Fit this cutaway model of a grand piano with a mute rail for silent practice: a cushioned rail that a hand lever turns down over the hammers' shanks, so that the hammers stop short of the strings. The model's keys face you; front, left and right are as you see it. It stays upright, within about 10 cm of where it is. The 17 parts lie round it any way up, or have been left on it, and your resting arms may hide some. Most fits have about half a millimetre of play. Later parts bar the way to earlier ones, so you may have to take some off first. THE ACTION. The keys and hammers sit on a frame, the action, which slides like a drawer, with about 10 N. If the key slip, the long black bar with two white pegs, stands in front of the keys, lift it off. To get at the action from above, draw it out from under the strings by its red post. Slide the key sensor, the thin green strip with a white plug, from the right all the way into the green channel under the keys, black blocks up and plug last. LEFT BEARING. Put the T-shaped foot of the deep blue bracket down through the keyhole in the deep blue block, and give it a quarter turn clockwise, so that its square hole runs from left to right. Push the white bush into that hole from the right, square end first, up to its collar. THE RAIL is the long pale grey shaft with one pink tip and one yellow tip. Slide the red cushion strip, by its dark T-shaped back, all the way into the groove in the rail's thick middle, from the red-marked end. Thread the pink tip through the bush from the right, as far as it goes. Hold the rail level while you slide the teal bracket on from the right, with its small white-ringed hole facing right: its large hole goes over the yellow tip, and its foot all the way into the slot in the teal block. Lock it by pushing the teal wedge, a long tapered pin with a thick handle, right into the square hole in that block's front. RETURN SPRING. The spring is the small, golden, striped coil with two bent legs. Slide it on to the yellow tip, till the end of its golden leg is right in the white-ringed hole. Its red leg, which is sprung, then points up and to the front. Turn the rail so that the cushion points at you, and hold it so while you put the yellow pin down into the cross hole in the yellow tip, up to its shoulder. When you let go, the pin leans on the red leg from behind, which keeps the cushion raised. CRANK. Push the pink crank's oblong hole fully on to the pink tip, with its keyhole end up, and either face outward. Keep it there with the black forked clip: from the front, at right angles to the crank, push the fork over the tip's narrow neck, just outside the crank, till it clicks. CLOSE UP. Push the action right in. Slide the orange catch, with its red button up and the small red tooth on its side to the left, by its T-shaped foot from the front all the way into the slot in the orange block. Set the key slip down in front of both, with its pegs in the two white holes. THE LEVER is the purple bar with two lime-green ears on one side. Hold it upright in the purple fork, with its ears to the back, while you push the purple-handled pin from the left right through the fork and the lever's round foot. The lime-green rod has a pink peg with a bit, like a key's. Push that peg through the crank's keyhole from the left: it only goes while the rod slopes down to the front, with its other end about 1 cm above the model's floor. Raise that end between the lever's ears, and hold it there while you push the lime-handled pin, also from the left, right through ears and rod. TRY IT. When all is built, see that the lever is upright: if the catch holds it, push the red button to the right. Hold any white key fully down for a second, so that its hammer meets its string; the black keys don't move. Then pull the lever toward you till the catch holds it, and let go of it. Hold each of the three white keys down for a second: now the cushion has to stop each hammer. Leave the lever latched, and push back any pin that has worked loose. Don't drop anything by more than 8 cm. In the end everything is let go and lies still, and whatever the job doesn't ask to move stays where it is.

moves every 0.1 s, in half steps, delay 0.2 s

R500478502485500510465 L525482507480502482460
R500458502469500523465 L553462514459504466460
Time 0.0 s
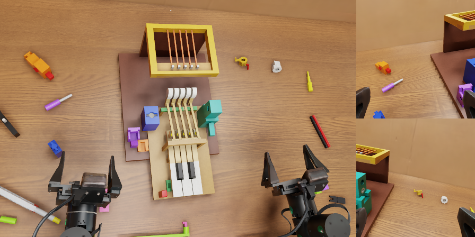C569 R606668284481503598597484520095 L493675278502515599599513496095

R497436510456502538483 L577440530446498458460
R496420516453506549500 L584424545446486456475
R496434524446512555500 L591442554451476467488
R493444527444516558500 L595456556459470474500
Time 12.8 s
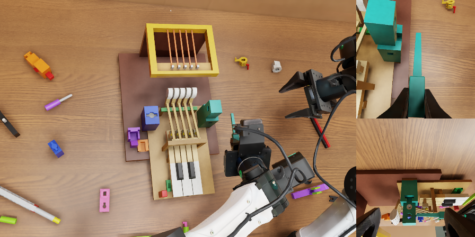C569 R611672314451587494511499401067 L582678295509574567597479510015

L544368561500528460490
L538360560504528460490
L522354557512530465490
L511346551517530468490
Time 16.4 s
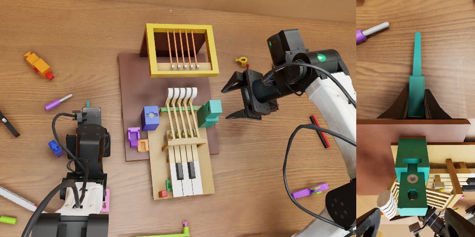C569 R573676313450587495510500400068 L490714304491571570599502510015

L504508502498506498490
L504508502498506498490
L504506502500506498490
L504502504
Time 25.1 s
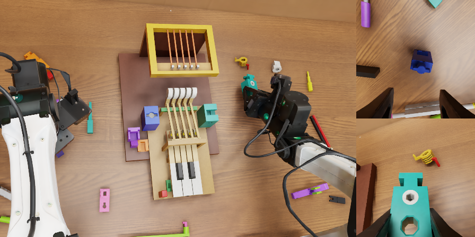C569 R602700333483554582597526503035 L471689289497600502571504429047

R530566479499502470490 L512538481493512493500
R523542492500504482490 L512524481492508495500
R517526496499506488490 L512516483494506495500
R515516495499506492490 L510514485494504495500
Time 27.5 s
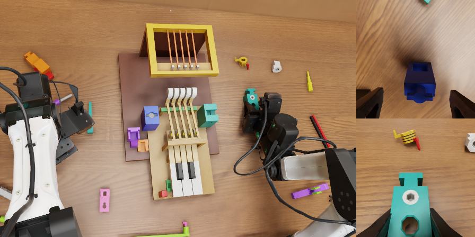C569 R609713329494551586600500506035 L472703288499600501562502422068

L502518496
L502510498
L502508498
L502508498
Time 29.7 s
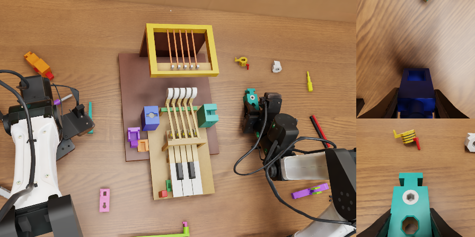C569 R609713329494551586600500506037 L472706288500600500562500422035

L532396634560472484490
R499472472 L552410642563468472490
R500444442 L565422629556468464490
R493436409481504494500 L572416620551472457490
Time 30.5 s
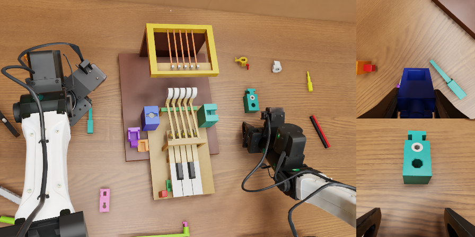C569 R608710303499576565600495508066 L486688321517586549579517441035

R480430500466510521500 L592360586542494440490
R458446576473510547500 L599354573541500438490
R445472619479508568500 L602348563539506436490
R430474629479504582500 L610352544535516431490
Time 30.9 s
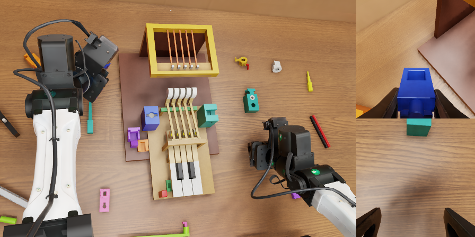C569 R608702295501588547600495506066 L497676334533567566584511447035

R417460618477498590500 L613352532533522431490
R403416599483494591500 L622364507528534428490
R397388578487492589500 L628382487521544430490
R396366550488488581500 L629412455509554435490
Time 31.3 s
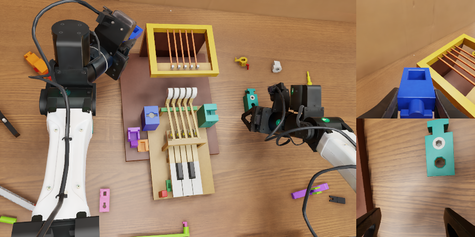C569 R599698316466588532593536499066 L515651343557530576580499440035

R402358534488488577500 L625442435498562439490
R411354523487488571500 L618460414493570451490
R418350514485488569500 L609468399488574461490
R427348506485488567500 L592484393485570472490
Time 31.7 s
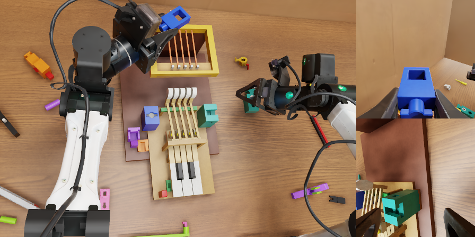C569 R587680321438575524577564498066 L532636338579499561561493421035

R432346501485488565500 L577494395484566482490
R438344496483486565500 L547506433481544490490
R443344492483486565500 L523512468478526496490
R441346488483486563500 L509508493482512498490
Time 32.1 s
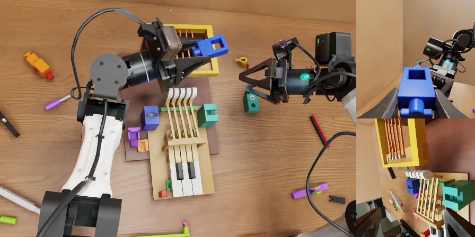C569 R578658321418555515555583494066 L547630321594484530529491405035

R440348482481486562500 L504504500488504499490
R429388483483488548500 L504500502492502499490
R421426482484488537500 L502498504
R430460473480490522500 L502498504
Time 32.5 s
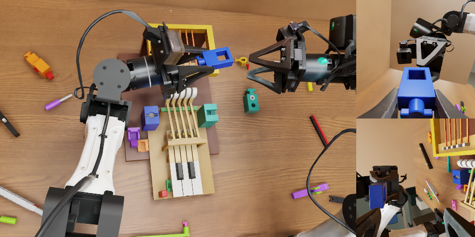C569 R570636321405531509530595492067 L548632318596486524521484404035

R445478470474494513500 L502496504
R468484477479496508500 L502496504
R484486480483498504500 L502494502
R492484483492498503500 L502492502
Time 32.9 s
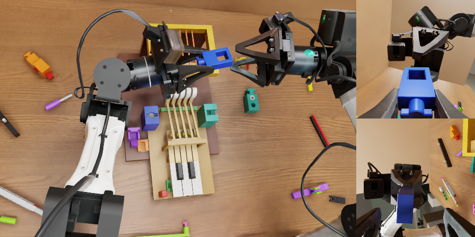C569 R560632320402521505520597489067 L548632319596486524521481404035

R492484483496496504500 L500492502
R492484483 L500492502
R492482483 L500492502
R493484485 L500494502
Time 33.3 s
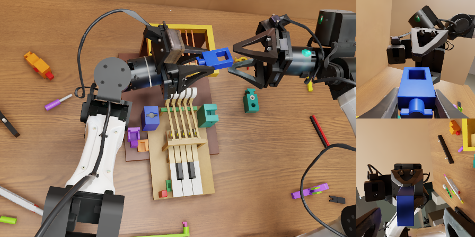C569 R559632320402521504520597485067 L548632319596486523521481404035

R495488489
R498494496
hold
hold
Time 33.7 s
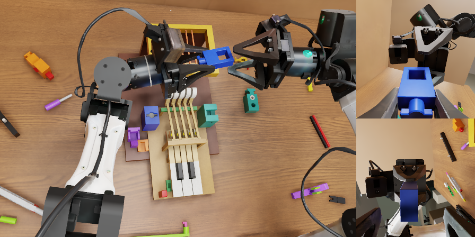C569 R559630318402520503519597485067 L548632319596486523521481404035

hold
hold
R490502501502500500475
R480502502502500502475
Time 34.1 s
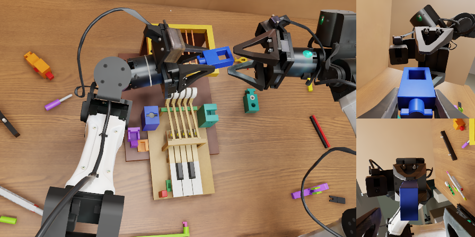C569 R559630318402519502519597485067 L548632319596486523521482404035

R472506501498500502488
R472512497490502499500
R474514499490504499500
R474514501492504499500
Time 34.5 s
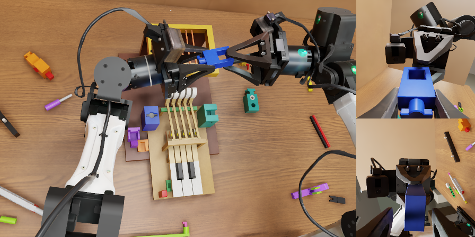C569 R555629318401517501517598489042 L548632319596486523521482404035

R474514503490506497500
R473514505490506497500
R483514506492508497500
R495514508492508497500
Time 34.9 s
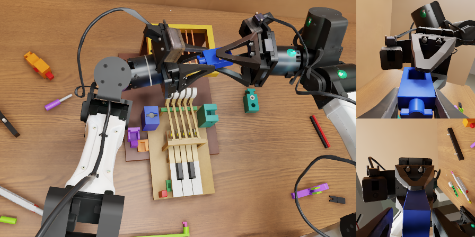C569 R549630318401515499515598488042 L548632319596486524521481404035

R501514508492508495500
R503508508496506496500
R503508508498506496500
R503504508502506496500
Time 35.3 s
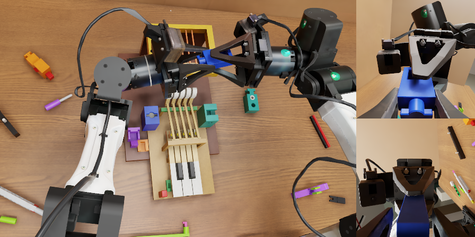C569 R548631317401516499516598484042 L548632319596486524521482404035

R503504508502506498500
R501502506
hold
R502504498
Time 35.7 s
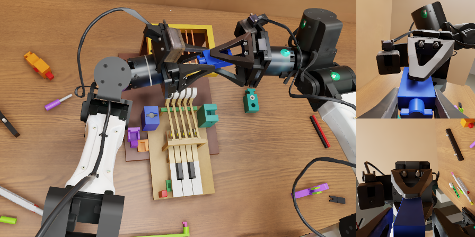C569 R548631318401517501516598485042 L548632319596486524521482404035

hold
hold
hold
R500498500500500500460
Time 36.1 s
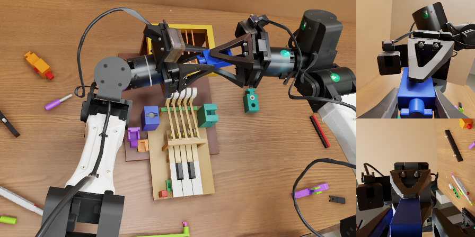C569 R548631318401517502516597484042 L548632319596486524521482404035

R500498500500500500460
R500500500500500500482
R500500500500500500482
R500500500500500500482
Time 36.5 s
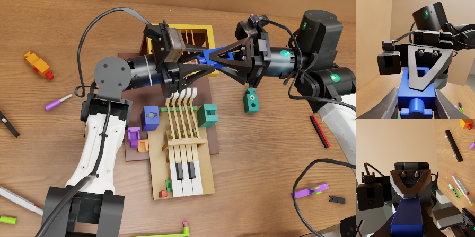C569 R548631318401517502516597484018 L548632319596486524521481404035

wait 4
L500500500500500500533
L500500500500500500533
L500500500500500500526
hold
hold
hold
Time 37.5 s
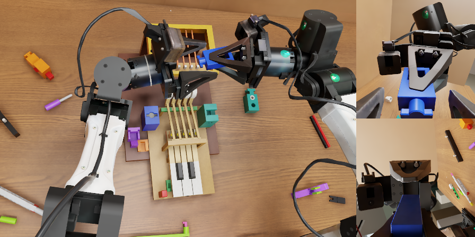C569 R548631318401517502516597484018 L548631319596486524521482404066

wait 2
L465494486504500498500
L432486473508500499500
L421480446498500502500
L426478422483502504500
L465450392488504501500
L492438381488502499500
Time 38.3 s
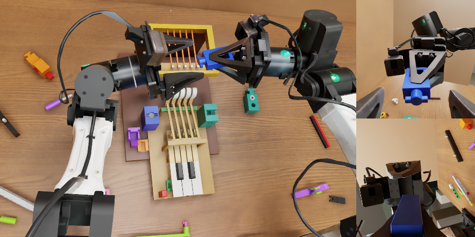C569 R548631318401517502516597484018 L540628316595483525523487404066

L523480414485476494500
L544516448485450490500
R474524521522498486490 L540570484493430505500
R449548545545498473490 L517604514498418522500
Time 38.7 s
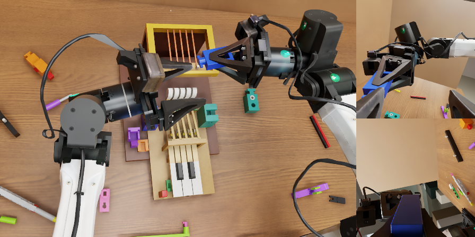C569 R548631318401517502516597484018 L542622298594486532528474408066

R428566553571490459490 L488626521502420540500
R426586551583484452490 L472634513503426553500
R438592538588476447490 L458632498506436563500
R447588531590468445490 L449630485505446569500
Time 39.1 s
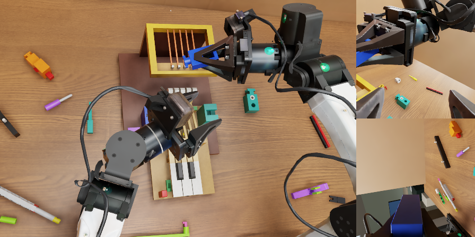C569 R539639321406533502533594502018 L548642296579504561560475424066

R456584520588458445490 L438630475506454573500
R462584514586452447490 L433628469504462577500
R471584507580444446490 L424626460503468583500
R476584500574438445490 L418620455505474585500
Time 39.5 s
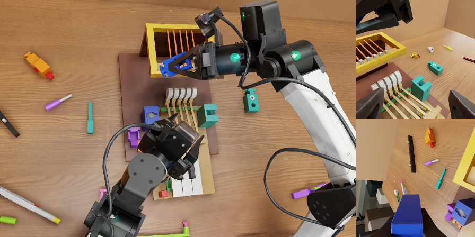C569 R532650320416555502552577537018 L543660291561528574578497437066

R480582496568432449490 L416602457506480581500
R485580492563428450490 L416592459506484577500
R493576489557424452490 L438558475507490553500
R497574486553422451490 L459532488505492531500
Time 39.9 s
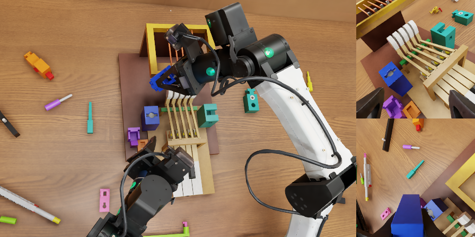C569 R529661316434575499551545573018 L534678283537550579578530445066

R502570484549418453490 L476518496503494514500
R504570480543414454490 L485518492499498506500
R508572485534422459490 L489518491
R509576491530430465490 L491518491
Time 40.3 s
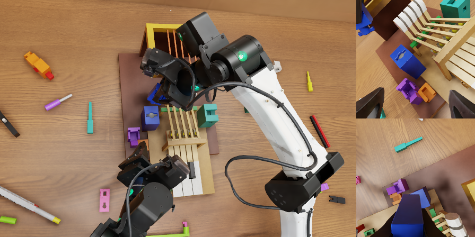C569 R529670310456590496525517595018 L529681282526552581573544448066

R508570499519452476490 L493516493
R508570501508470483490 L496512496
R506548503503484490490 L498506498
R504530498501492494490
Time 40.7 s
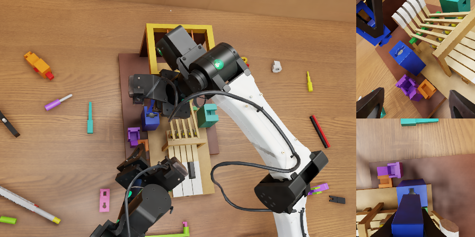C569 R529678308471596497496502600018 L528683281525553581572545448066

R502516498500494496490
R500510498
R498504498
R498504498
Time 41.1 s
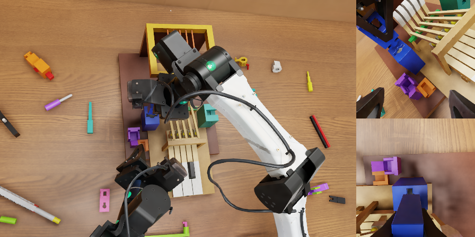C569 R530682308474597497493501600018 L528683280525553581572545448066

R498504498
R498504498
R498504498
hold
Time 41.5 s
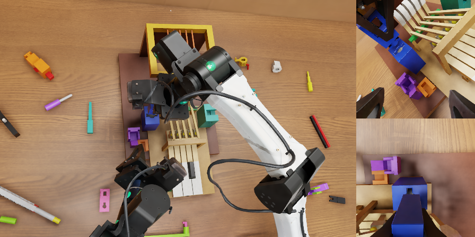C569 R530682308474597497491501600018 L528684281525553581572545448066

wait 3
R500508502
R500514502500500502490
R502516500
R504518496
R502508498498498504490
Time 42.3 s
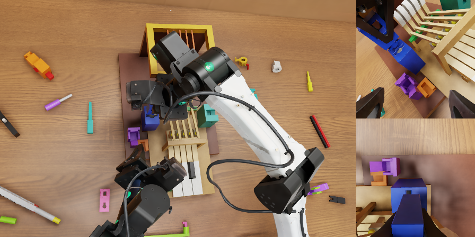C569 R530685308475597496491501600018 L528683281525553581572545448066

hold
hold
hold
hold
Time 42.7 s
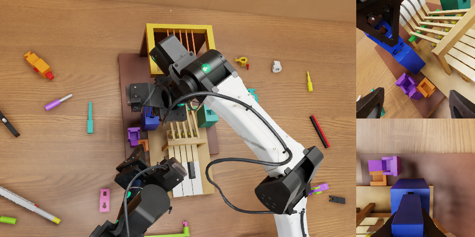C569 R530686308475597496490501599018 L528683281525553581572545448066

hold
hold
hold
R500496500
